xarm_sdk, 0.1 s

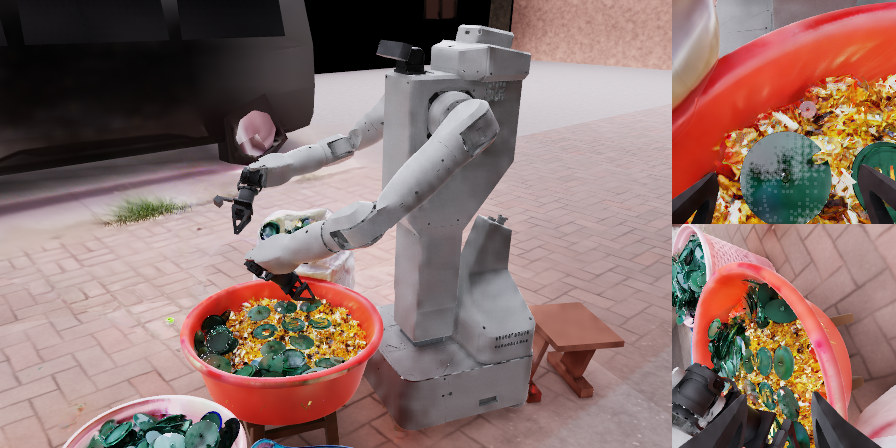R 593 -267 367, 42 59 -69, -17 -70 -70, 39. L 415 -48 196, -76 -3 -65, -5 100 1, 89. Camera 934 1631 1078, -33 -88 -34, -94 35 0
right.set_servo_cartesian([592.9, -266.6, 366.6, -134.8, -11.0, -24.4])
right.set_gripper_position(372)
left.set_servo_cartesian([415.3, -47.7, 196.5, 178.8, -49.3, -176.3])
left.set_gripper_position(838)

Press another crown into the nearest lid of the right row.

right.set_servo_cartesian([592.8, -266.5, 366.5, -134.8, -11.0, -24.4])
right.set_gripper_position(378)
left.set_servo_cartesian([417.8, -47.1, 192.0, 179.1, -49.1, -176.6])
left.set_gripper_position(848)
